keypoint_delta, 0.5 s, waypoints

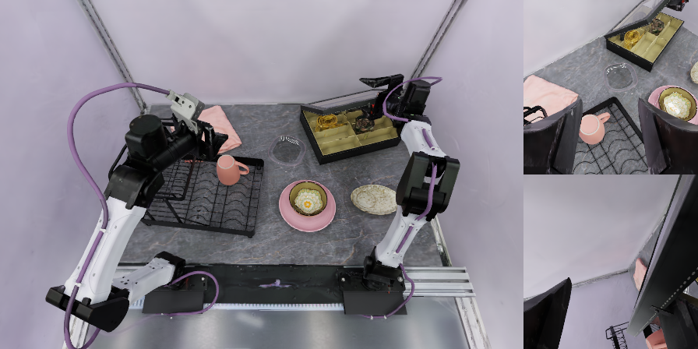R 328 718 725, -35 30 88, 6 95 -30, 84. L -131 566 451, 61 19 77, 79 0 -62, 56. Camera 969, -2 87 50, 100 2 0

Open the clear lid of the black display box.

R470454567507457494503465529 L500500500504500497497500503
